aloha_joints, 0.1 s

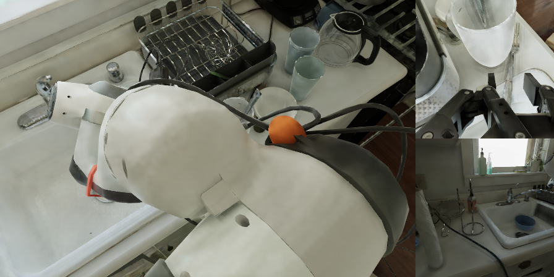R joints -2 0 -9 -135 -44 106 -30, 367 -237 132, -41 -60 -69, -72 67 -15, 35. Camera 106 34 816, 28 -36 -89, -78 -63 0
[-0.033, -0.004, -0.159, -2.352, -0.764, 1.844, -0.518, 0.42]

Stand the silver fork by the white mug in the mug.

[-0.062, 0.044, -0.182, -2.306, -0.641, 1.921, -0.489, 0.42]
